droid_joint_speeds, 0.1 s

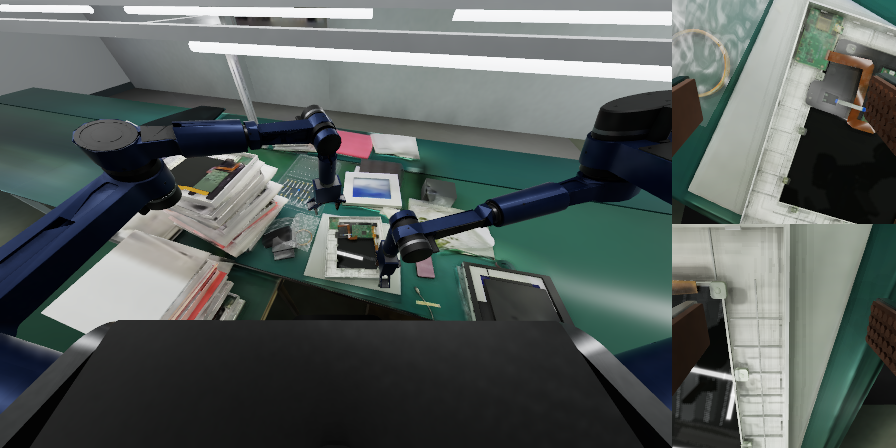R joints -16 64 -107 -109 -71 8, 312 -159 52, 3 -1 -100, -100 1 -3, 73. L joints -9 88 -49 90 -77 99, 517 40 187, 26 6 -96, 29 -96 2, 74. Torso joints 46. Base. Camera 21 -1 721, 63 1 -78, 0 -100 -1

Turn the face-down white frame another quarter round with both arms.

[0.00, -0.03, 0.00, 0.00, 0.01, 0.00, 0.01, 0.00, 0.00, 0.00, 0.00, 0.00, 0.00, 0.01, 0.000, 0.000, 0.000, 0.00]
